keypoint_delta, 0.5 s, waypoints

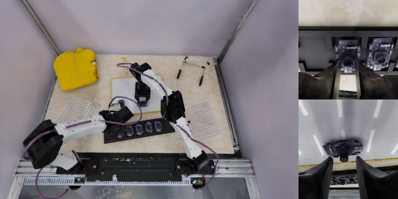R -25 892 455, -2 100 -4, 100 1 -3, 39. L -150 896 269, -4 94 33, 98 -3 19, 22. Camera 931, 2 89 46, 100 -2 0

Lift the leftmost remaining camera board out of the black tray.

R520448475415476535507511556 L488447501524483524568490533
